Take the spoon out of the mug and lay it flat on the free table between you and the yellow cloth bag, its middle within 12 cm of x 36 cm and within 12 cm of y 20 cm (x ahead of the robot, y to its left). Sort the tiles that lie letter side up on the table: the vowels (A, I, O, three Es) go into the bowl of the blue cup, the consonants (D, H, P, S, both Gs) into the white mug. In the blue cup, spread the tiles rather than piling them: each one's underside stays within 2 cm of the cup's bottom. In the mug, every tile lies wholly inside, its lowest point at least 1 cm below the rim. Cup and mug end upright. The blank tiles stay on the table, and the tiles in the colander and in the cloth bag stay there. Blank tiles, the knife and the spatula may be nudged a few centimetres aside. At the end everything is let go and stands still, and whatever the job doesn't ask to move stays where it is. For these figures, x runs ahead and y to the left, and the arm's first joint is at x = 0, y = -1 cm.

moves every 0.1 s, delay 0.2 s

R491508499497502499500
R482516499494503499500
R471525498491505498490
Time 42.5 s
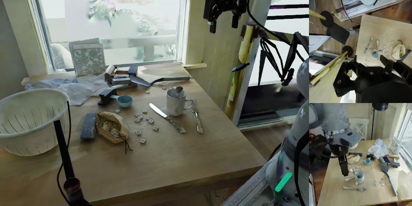C533 R559552429508600501410508458087e608465324

R462529499489507498490
R459529502489508498493
R457529504488508498494
R457529505488509498493
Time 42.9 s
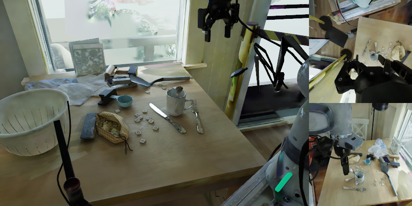C533 R553559427509599493408506460077e605464331

R457528505488509498495
R459530506487509497493
R460531506487508497494
R462532506486508497500
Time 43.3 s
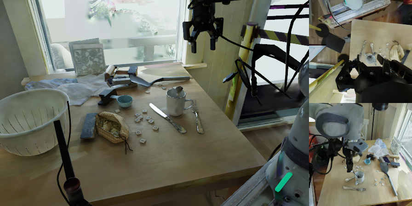C533 R542569427510598481406503466070e596463344

R465534506486508497494
R468536507486509496493
R470536508486509496495
R474536510487508497494
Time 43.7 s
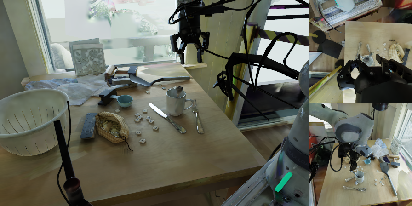C533 R533580428509595469404501472060e587465358

R478533510488508497494
R483528510489507497500
R487522510490506498500
R490515510492506498500
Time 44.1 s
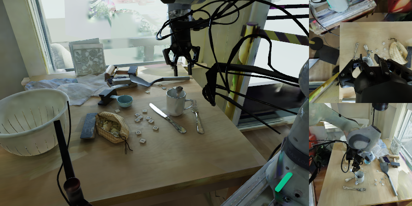C533 R527592430509590458402500478051e579470371

R492511510493505499500
R494508508494505499500
R495506507494504499500
R495505506495504499500
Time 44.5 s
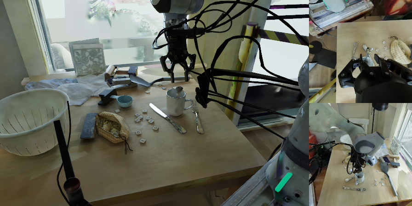C533 R525599431509587452402500481051e574475378

R495504506495504499500
R496504506495504499500
R496503506495504499500
R497501505496504499500
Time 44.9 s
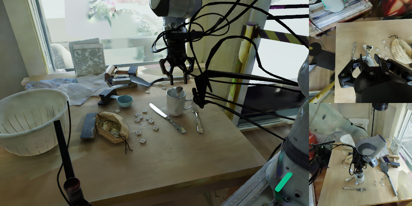C533 R525602432509586450401500483051e573478382

R497498505497503500500
R497496504498503500500
R497495503498503500500
R497494503498503500500
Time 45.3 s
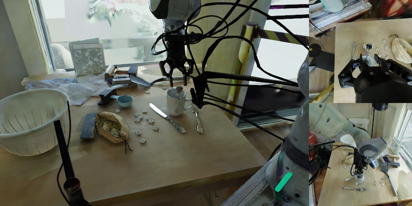C533 R525604433509585448401500484051e572479384

R498494502498503500500
R498496503
R499498502
hold
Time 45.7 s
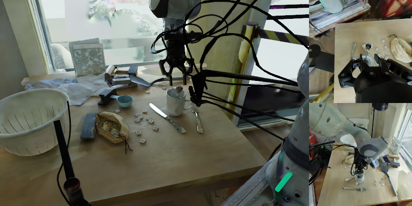C533 R524603433508585447401500485051e572479384

hold
hold
hold
hold
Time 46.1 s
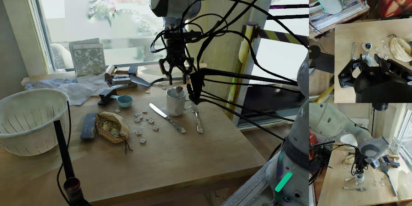C533 R524603434507584446401500487051e572480385

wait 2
R500502495493499498500
R500505490486499497500
R499509489481500497500
R498513490479500497500
R498515491477500497500
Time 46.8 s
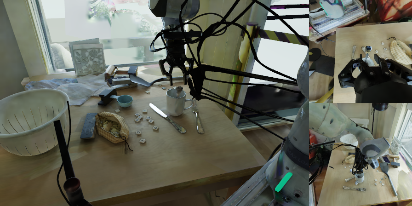C533 R524602431509579440401501486051e571482387

R498514492477499497500
R498515491482499499500
R498516490488499501500
R498511493494499502460
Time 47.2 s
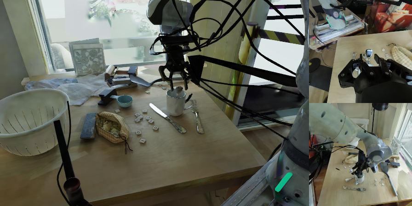C533 R525605426511563423401502487051e567491396

R498504496497499502460
R498498499499499502460
R498497501500499502462
R498498501500499502472
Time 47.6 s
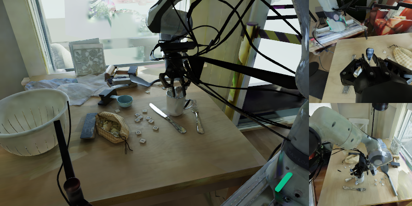C533 R525609424512557419401502487032e565497400

R499498500500499502479
R501486494502498502479
R504475488505497503479
R511461481509494503490
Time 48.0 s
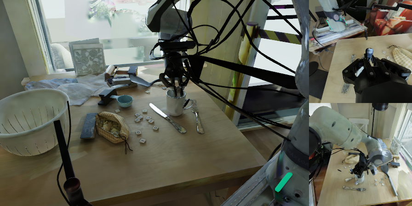C533 R524608424512557419401501487020e566496399

R518452475513492503490
R525452473517487504490
R529458472520483505490
R532466471522480506490
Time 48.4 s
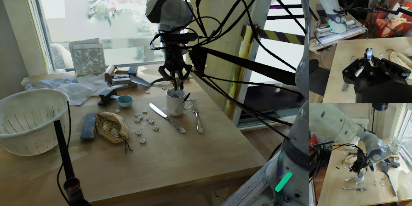C533 R524599422513562422402499483020e568488393

R534472470522478507490
R533483468520478508490
R532492466519478509490
R527507467516477511490
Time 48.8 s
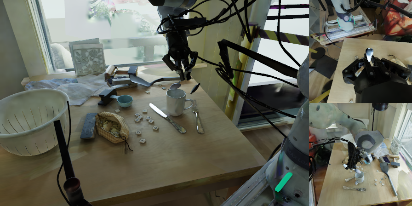C533 R529587416522575437406498465020e575474377

R522518468513475512490
R517526472511474513490
R513530475510473513490
R511531478510473513490
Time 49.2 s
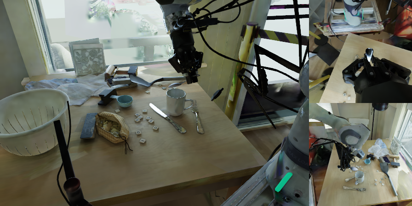C533 R534587407525584452416495446020e582467362

R510530479510473513490
R509529479510473514490
R508528480510473514490
R508527480510473514490
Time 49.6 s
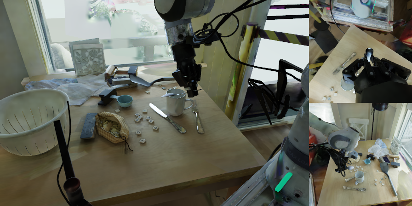C533 R534597401525590464433489426020e585465355

R508526480510473514490
R508526480510473514490
R508525480510473514490
R507525480510472514490
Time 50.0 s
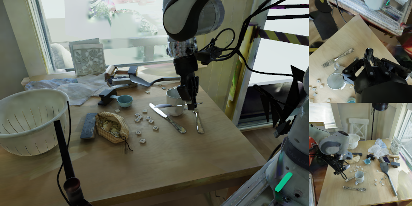C533 R533606395519595476454487412020e587464351

R506525480510472514490
R506525481509472514490
R506525481509473514490
R505526483509473514490
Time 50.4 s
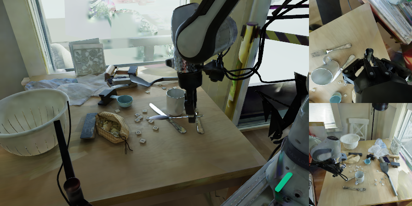C533 R533615390512598487480490403020e588464348

R504528483508473514490
R503533485506478511490
R503535487503483508490
R503534491501488506490
